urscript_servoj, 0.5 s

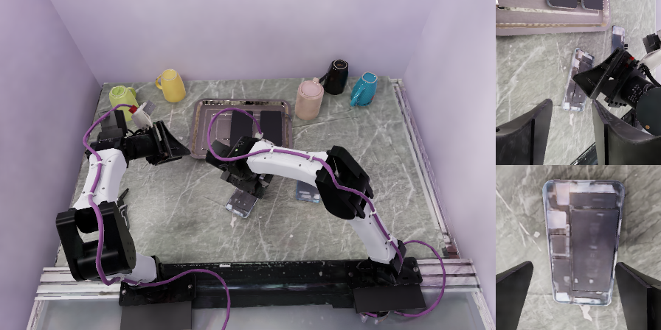R joints 57 128 104 -62 24 89, 280 48 47, 38 -16 -91, -53 -84 -7, 84. L joints 9 83 60 -32 48 -10, 331 223 177, 49 -69 -53, -18 -68 71, 41. Camera -187 61 965, 51 -2 -86, -7 -100 -2
servoj([0.9863, 2.2312, 1.8128, -1.0780, 0.4204, 1.5448]) # right
rq_move(4) # right
servoj([0.1529, 1.4570, 1.0443, -0.5546, 0.8453, -0.1760]) # left
rq_move(133) # left

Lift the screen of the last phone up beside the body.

servoj([0.9506, 2.0917, 1.8212, -1.0338, 0.4324, 1.4145]) # right
rq_move(0) # right
servoj([-0.0517, 1.4225, 0.9295, -0.2763, 0.7146, -0.3971]) # left
rq_move(136) # left
